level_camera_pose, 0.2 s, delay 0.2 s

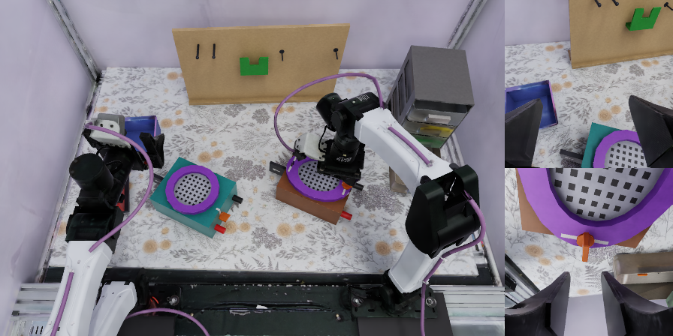R 226 823 445, 0 100 0, 22 0 98, 32. L -259 687 481, 18 5 98, 98 -6 -18, 88. Camera 972, -1 87 50, 100 2 0
R557706361500600500522500598032 L435672370518505598598494482088

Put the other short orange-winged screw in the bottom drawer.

R556710362499600501532499595032
